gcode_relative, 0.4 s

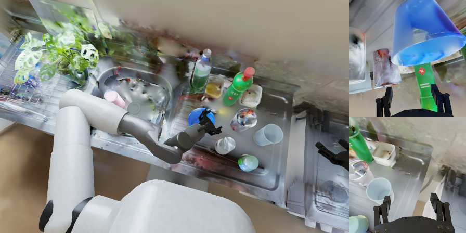R 365 -434 366, 76 32 -56, 39 -92 0, 72. L 378 -61 262, 63 -43 -64, 65 75 13, 71. Camera 141 38 923, 30 8 -95, 27 -96 0

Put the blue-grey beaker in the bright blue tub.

T2 G91 G1 X44.1 Y-3.2 Z28.1 A-3.2 B-1.6 C7.2 S72.3
